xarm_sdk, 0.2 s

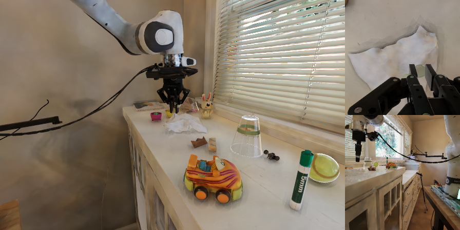R 658 22 92, 10 4 -99, -46 89 -1, 20. Camera 194 -461 263, 66 70 -28, 73 -69 -1
arm.set_servo_cartesian([657.6, 21.9, 92.2, -179.7, 6.1, -152.4])
arm.set_gripper_position(188)

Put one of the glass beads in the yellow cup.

arm.set_servo_cartesian([680.0, 48.1, 103.8, -179.2, 5.7, -155.4])
arm.set_gripper_position(0)
